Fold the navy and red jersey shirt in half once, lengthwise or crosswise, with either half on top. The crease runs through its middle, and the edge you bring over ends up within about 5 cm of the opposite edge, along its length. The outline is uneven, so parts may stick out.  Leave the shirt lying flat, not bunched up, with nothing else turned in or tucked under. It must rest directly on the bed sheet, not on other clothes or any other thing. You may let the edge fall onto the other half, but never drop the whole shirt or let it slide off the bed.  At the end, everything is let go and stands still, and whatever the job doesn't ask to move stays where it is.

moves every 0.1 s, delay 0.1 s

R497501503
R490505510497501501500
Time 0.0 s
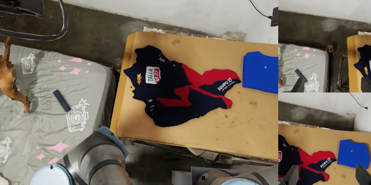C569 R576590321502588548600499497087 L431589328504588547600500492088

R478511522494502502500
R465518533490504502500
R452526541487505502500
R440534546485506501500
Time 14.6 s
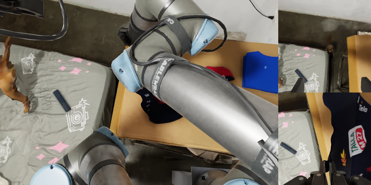C569 R489648339478597508591524466009 L431589328504588547600500492088

R512488495502500506491
R511488495502500506491
R511489495503500506491
R512490495503500505491
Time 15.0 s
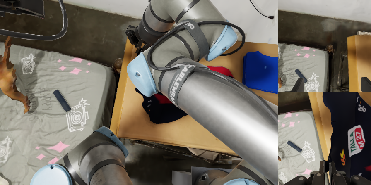C569 R493644337471595511589531466009 L431589328504588547600500492088

R513491495503500505491
R513491495502500506491
R513491495502500506491
R513491494502500506491
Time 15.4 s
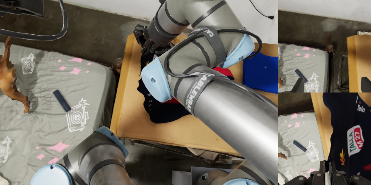C569 R498640336464592513587538468009 L431589328504588547600500492088

R513491494502500506491
R513491494502500506491
R509494497502500504491
R510495496502500504491
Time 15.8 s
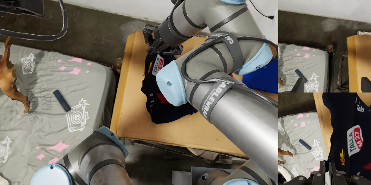C569 R502637334458589515584545468009 L431589328504588547600500492088

R511496496502500504491
R515494494502500506491
R514494494502500506491
R514494494502500506491
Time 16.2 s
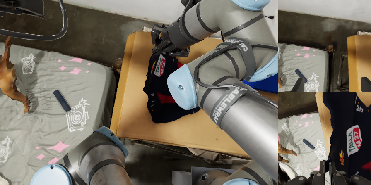C569 R507636333453586517581550469009 L431589328504588547600500492088

R514494494503500505491
R514495494503500505491
R510496495502500504491
R511497495501500504491
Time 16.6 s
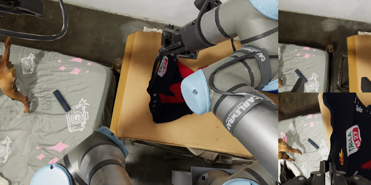C569 R512634331447582520577557471009 L431589328504588547600500492088

R512497495502500505491
R515497494502500506491
R515498494502500506491
R515498494502500505491
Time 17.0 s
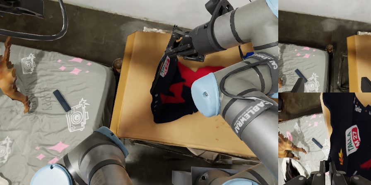C569 R516633329442579521573562472009 L431589328504588547600500492088

R515498493503500505491
R515497493503500505491
R511498495502500504491
R512499495502500505491
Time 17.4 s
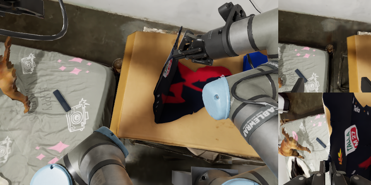C569 R521632327437574524569567474009 L431589328504588547600500492088

R512500495502500505491
R516502494502500506491
R514502494502500505491
R515502493502500505491
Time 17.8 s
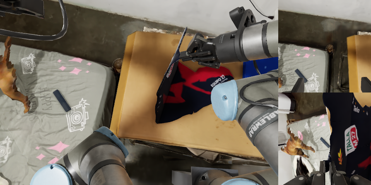C569 R526632325433569525565572476009 L431589328504588547600500492088

R515501493502500505491
R515501494502500505491
R512501495502500505491
R512503495502500504491
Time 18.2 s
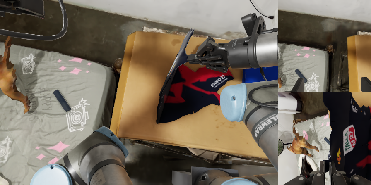C569 R532633323428564527560577477009 L431589328504588547600500492088

R513504494502500505491
R514505494502500505491
R514505494502500506491
R514505494502500505491
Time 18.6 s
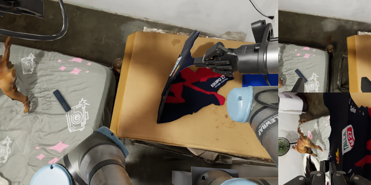C569 R536634321424559529555581479009 L431589328504588547600500492088

R514505494502500505491
R514505494502500505491
R512505495501500504491
R512506494501500504491
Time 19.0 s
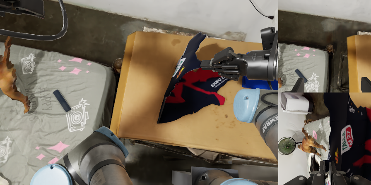C569 R541636319421553530550585481009 L431589328504588547600500492088

R511507494501500505491
R513508494502500506491
R513508495502500505491
R513508494502500505491
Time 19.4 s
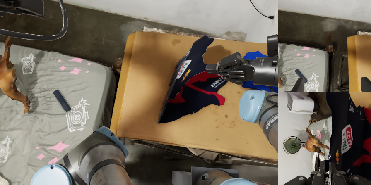C569 R546638318418548531545588483009 L431589328504588547600500492088

R513509494502500505491
R512509494502500505491
R511507495502500504491
R510508495501500504491
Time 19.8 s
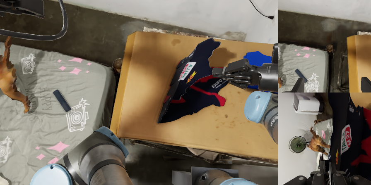C569 R551641316415542532539591486009 L431589328504588547600500492088

R510509495501500505491
R511511495502500505491
R511510496502500505491
R511510496502500505491
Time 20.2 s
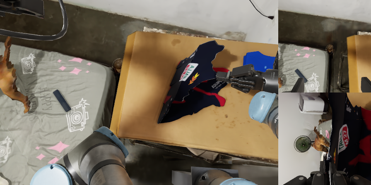C569 R555644314413536533534593487009 L431589328504588547600500492088

R509509496501500505491
R509508496502500504491
R508507497502500503491
R507506497502500503491
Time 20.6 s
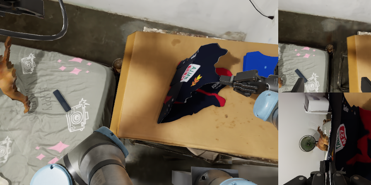C569 R558648313411530533528595489009 L431589328504588547600500492088

R506506498501500503491
R505506498501500503491
R504505499
R504505498501500502491
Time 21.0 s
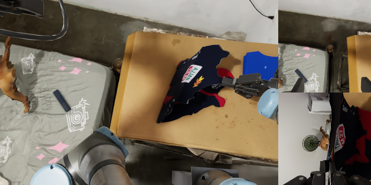C569 R560650312410527534525596491009 L431589328504588547600500492088

R504504499
R504504499501500502491
R502503499
R502503499501500502491
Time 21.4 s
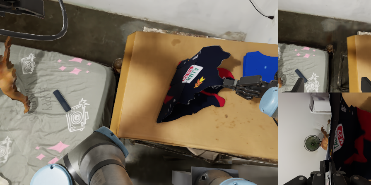C569 R562652312409524534523597492009 L431589328504588547600500492088

R502503499
R502503499
R502503499500500501491
R502502499
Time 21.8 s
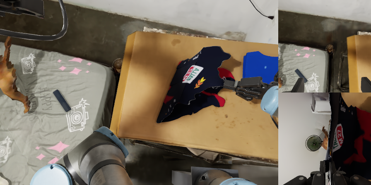C569 R562653311409523534521597492009 L431589328504588547600500492088

R502502499
R501502499500500501491
R501502499
R502502500501500501491
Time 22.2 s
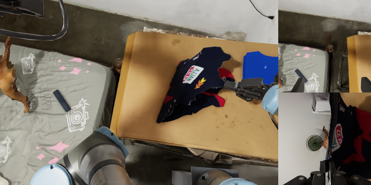C569 R563654311409522534520598492009 L431589328504588547600500492088

R502502500
R502502500501500501491
R501502499
R501502499
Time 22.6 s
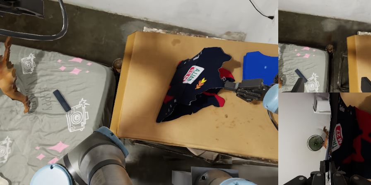C569 R564654311408520534519598493009 L431589328504588547600500492088

R501502499500500501491
hold
hold
hold
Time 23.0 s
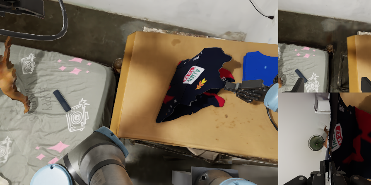C569 R564655311408519534518598493009 L431589328504588547600500492088

hold
hold
R502500499500500500540
R504500498500500500540
